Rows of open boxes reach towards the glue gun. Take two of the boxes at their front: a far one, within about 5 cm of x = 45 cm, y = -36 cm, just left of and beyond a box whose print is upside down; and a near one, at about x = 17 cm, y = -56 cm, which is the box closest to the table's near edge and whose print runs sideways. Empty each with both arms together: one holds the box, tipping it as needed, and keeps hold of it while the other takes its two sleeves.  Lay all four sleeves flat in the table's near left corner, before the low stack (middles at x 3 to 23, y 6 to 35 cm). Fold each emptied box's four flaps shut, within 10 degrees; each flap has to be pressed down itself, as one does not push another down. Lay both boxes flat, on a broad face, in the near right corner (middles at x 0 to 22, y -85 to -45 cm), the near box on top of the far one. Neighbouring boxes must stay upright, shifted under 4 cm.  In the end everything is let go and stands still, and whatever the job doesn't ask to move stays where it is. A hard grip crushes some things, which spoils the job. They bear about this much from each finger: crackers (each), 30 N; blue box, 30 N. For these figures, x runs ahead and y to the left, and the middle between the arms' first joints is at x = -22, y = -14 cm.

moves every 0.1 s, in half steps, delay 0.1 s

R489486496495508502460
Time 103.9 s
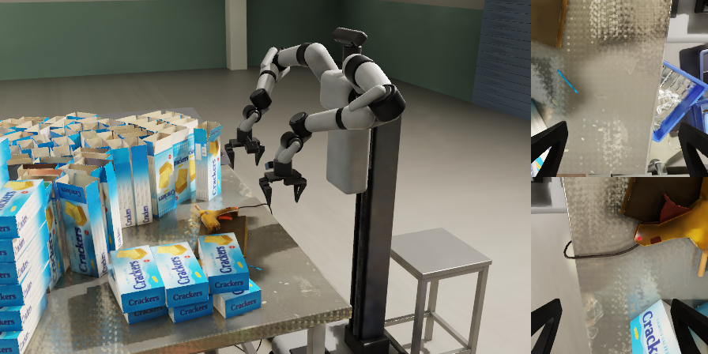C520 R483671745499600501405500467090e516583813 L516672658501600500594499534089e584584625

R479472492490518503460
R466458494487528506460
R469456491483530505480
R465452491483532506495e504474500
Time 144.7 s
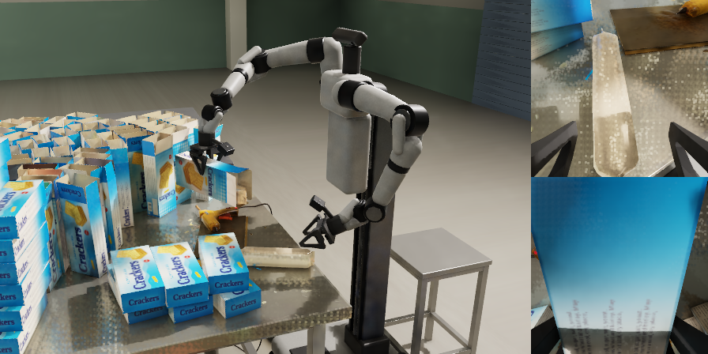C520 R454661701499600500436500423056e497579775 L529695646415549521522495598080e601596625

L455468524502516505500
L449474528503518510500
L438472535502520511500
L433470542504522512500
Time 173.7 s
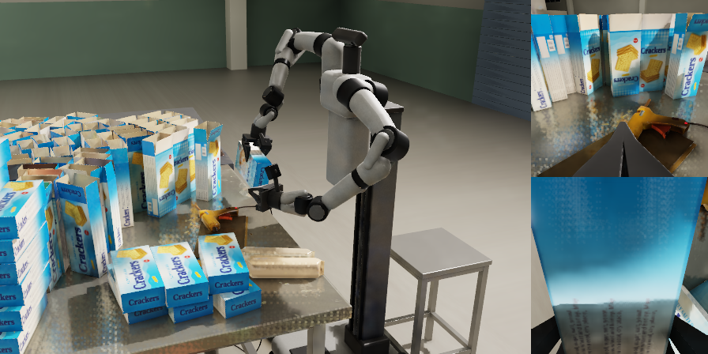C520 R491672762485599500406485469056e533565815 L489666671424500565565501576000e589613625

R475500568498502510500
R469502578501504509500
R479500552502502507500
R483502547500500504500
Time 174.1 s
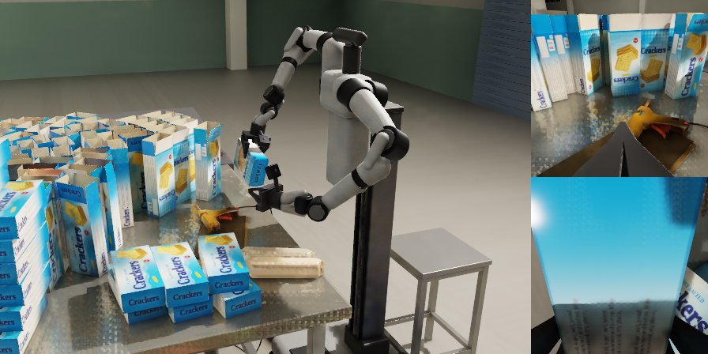C520 R488673774480598498406480472056e543563819 L489666671424500565565501576000e589613625

R477504557498498506500
R471506579502502507500
R479504556502504505500
R483502547500500504500
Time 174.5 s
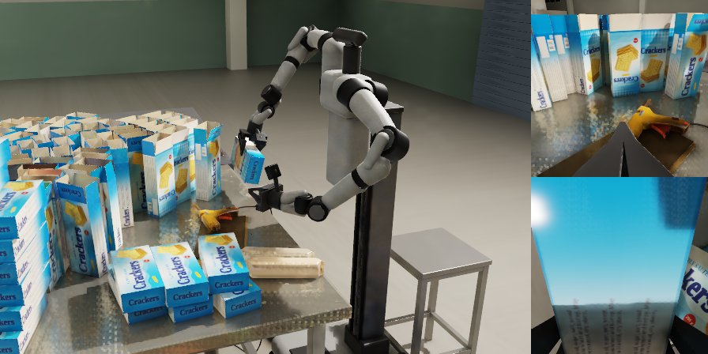C520 R484674785477597497407478472056e547563821 L489666671424500565565501576000e589613625

R477504556498498506500
R468506580501500509500
R480504554502502507500
R481504544
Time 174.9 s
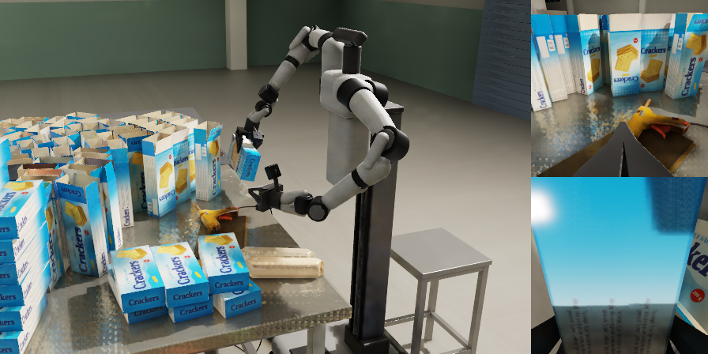C520 R480675796474597496407474472056e549563821 L489666671424500565565501576000e589613625

R475504555500498506500
R469506578501500509500
R483504551
R483504547500500504500
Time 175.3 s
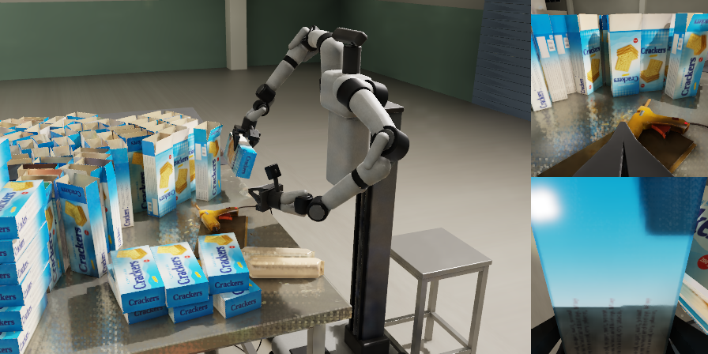C520 R476676807471596495408471473056e548563821 L489666671424500565565501576000e589613625

R475506555498498506500
R472508577500500506500
R483508547
R481512535500500506500
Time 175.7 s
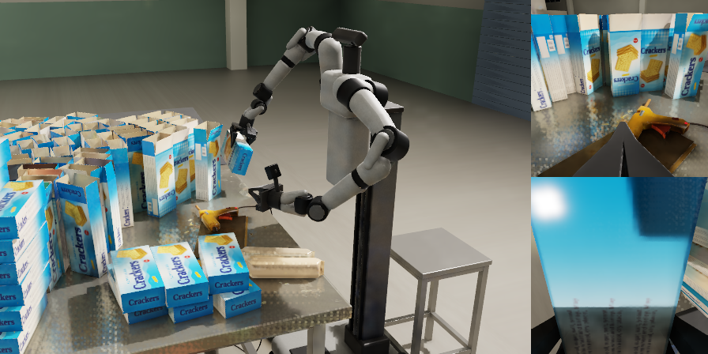C520 R472677819468595495409468473056e545564821 L489666671424500565565501576000e589613625

R471514543496498511500
R468518565496500511500
R484514543
R483524530497500509500
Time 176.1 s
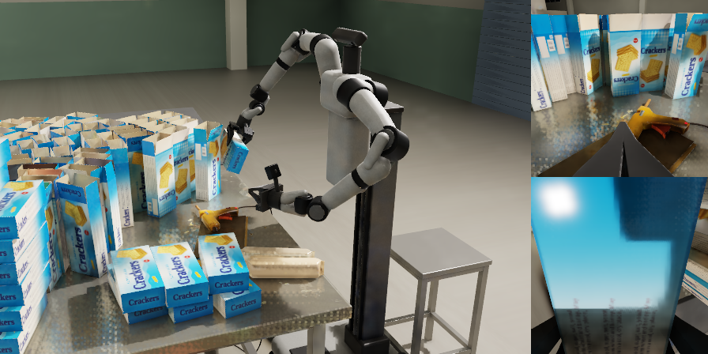C520 R467679829462592493412461473056e539568820 L489666671424500565565501576000e589613625

R467530532491498518500
R463538554493500519500
R485528535497500509500e470538502
R480534520496498511500e470546502
